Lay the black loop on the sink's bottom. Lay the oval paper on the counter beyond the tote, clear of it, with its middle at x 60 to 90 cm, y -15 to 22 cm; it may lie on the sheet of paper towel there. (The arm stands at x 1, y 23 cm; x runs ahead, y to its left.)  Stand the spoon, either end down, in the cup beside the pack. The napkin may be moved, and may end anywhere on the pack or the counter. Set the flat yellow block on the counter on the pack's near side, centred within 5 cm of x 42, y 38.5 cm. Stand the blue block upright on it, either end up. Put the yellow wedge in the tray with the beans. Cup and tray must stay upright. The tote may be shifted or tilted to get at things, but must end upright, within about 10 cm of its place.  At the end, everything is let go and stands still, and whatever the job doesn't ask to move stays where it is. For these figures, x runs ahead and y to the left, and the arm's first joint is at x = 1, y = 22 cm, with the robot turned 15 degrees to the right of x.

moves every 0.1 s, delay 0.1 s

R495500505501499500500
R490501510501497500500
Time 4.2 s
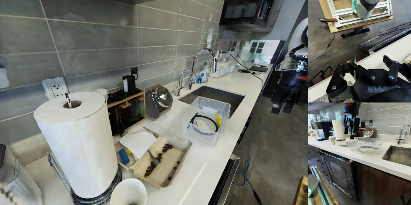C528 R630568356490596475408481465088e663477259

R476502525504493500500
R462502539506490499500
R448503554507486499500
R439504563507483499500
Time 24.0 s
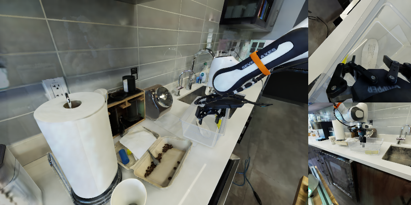C528 R576604386501600496400501491088e630478302

R491497520505503501500
R491498520504503501500
R492498517503502501500
R494500514
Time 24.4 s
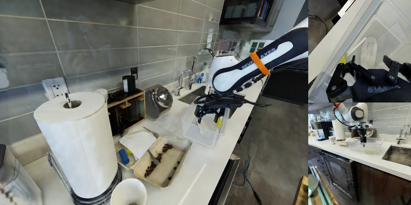C528 R575604388499600498400499492088e629478303

R496501510
R498502506
R499502502
hold
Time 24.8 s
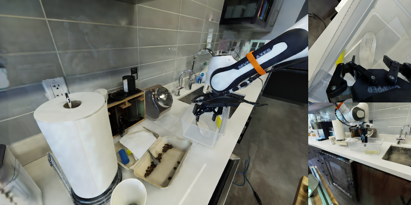C528 R574604391499600500400499493088e628478304

hold
R501498499
R501498499
R502498499
R502498498
R501498498
R501498498
R501498498
R501498498
R501498498
R501499498
R501499498
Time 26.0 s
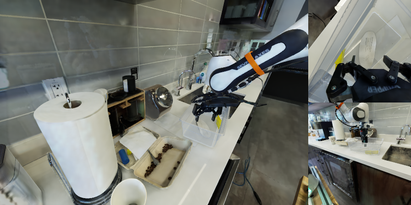C528 R573604392499600500400499493088e628479305

R502500498
R502500497
R502501497
R502501497
R501501498
R501500499
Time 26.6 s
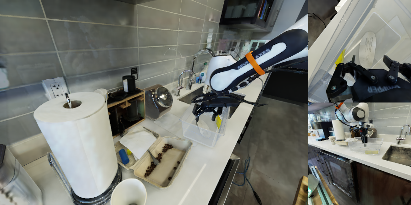C528 R574604391499600500400499493088e628479304

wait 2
R500506498500502499500
R500513497500505499500
R500521497501506499500
R499527499501506500500
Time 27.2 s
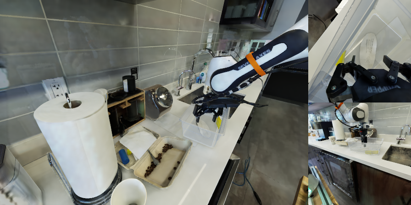C528 R574605390500600499400500495088e628479304

R497528502502505500500
R496527505502503500500
R494523506502503500500
R494520507
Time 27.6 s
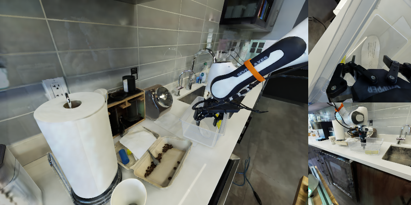C528 R575611388500600499400500497088e627479306

R494515507
R494511507
R494509507
R494507507
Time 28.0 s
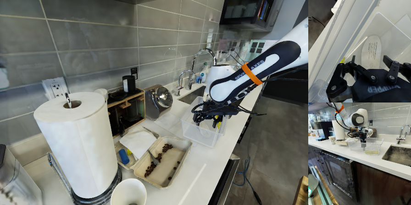C528 R575613389501600499400501498088e625480307

R495507505
R495505504
R496502503
R497500503
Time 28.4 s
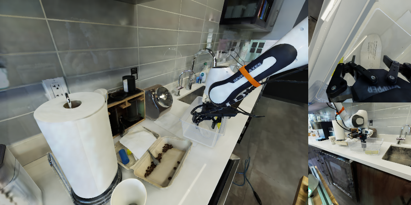C528 R574615389500600500400500499088e624481308

R498498502499500500478
R499498502499500500478
R500499500499500500481
R500500499499500500491
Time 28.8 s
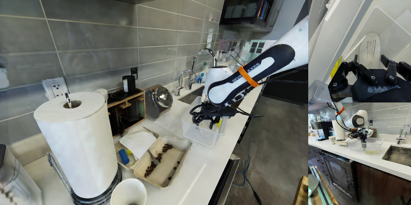C528 R573615391500600501400500500071e624481308

R502501498
R502501497
R502501497
R502501498
R502500498
R502500498
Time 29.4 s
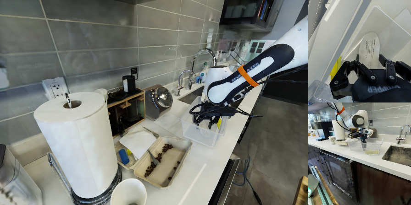C528 R573615391500600501400500500067e624481309

R502501498
R502500499499499500491
R502499499500499500491
R502498499500499500483
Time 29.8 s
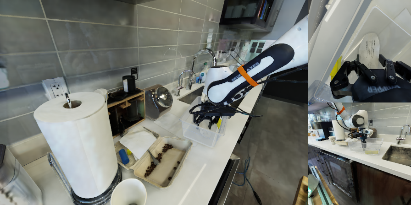C528 R573615390500600500400500500063e624481308

R503498499500499500488
R503498499500499500473
R504497499500499500474
R504497498500499500460
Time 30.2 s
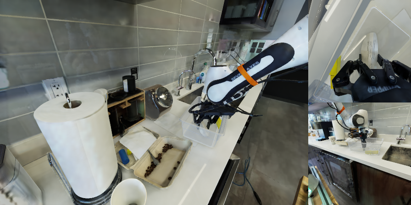C528 R573614391499600500400499500048e624481308

R505498498500499499460
R505497497500499499467
R505498498500499499476
R504498498500499500486
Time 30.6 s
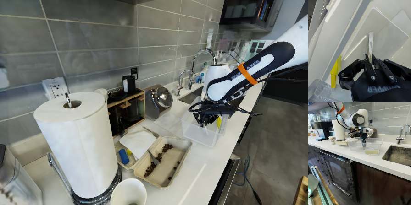C528 R573613391500600500400500500013e624481308

R503498498501499500490
R503498498501499500490
R503498498501499500490
R503498498
R503498498
R503498498
R503498498
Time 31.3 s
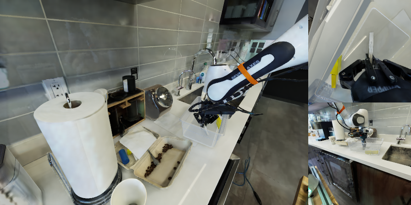C528 R573613390500600499400500500011e624481308

R502498499
R502498500
R501498501
R500498502
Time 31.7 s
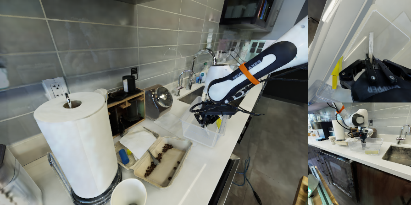C528 R574613389500600499400500500011e625481308

R499498503
R499498504
R499499503
R499500503
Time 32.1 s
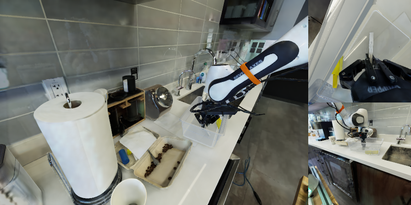C528 R574613390500600500400500499011e625480307

hold
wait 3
R500491500
R500481500
R500457500
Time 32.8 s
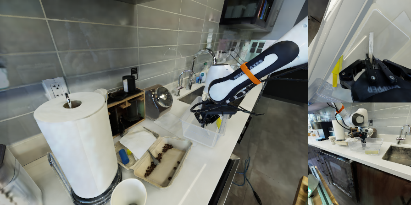C528 R574612390499600501400499499011e626480306

R500436499
R501418497
R501408497
R500415499
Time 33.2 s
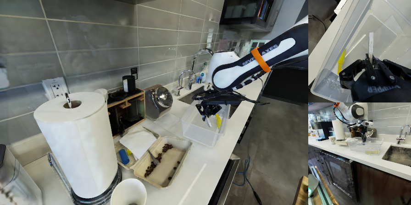C528 R573596391499600502400499498011e631477301

R499427501497502499490
R493451516497502498490
R488471530496503498490
R479490554496504497490
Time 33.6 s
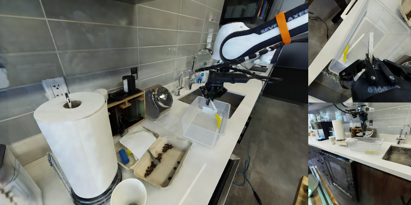C528 R573574393497600503400497499011e636475295

R471502572495505497490
R463510587494506498490
R458514593493506499490
R455515594492505500490
